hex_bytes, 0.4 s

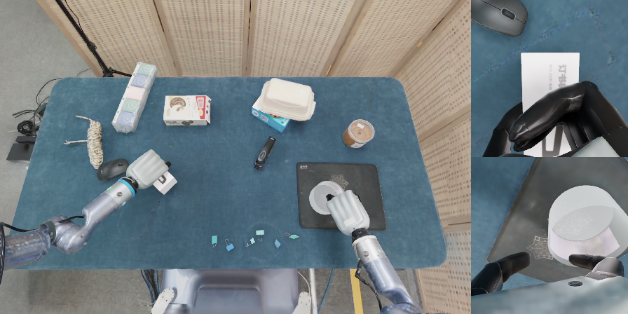R 323 766 118, 33 92 20, -51 0 86, 43, tips 2 94 120, -10 129 144, -18 87 88, -34 86 78, -50 86 70. L -259 790 234, -15 98 13, 67 0 74, 53, tips -8 91 121, 4 134 142, 15 84 91, 30 86 78, 46 87 67. Camera 851, 0 94 34, 100 0 0

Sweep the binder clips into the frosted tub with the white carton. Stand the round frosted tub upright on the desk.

88F7EE92A8017FD7FB816800800800800800800800800800800800800800800800800800800800800800ED3800800800800800800800800800800800800800800800
